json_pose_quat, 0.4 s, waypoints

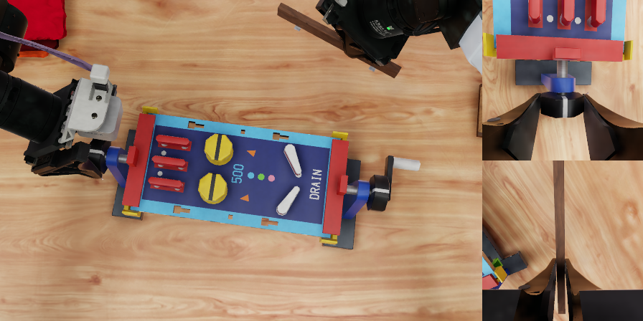R 443 -133 165, 29 40 -87, 85 -52 4, 9. L 317 183 110, -19 -68 -70, -98 13 13, 46. Camera 148 -1 755, 24 0 -97, 0 -100 0
{"right": {"position": [0.443, -0.133, 0.165], "rotation": [0.108, -0.839, -0.479, -0.233], "gripper": 0.009}, "left": {"position": [0.317, 0.183, 0.110], "rotation": [0.326, 0.628, -0.677, 0.203], "gripper": 0.046}}

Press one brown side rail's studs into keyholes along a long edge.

{"right": {"position": [0.403, -0.088, 0.187], "rotation": [0.133, -0.792, -0.546, -0.240], "gripper": 0.000}, "left": {"rotation": [0.326, 0.628, -0.677, 0.204], "gripper": 0.000}}
